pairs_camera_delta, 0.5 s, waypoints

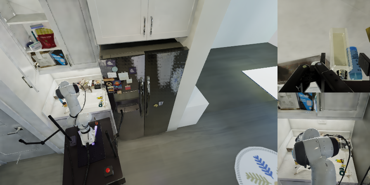R -1046 90 1901, -63 44 64, -21 70 -68, 59. Camera 1503, 0 -69 -72

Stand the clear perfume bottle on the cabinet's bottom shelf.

position x=-5 y=+1 z=+7 rotation rx=+0.4 ry=-0.2 rz=-0.2 grip=+1
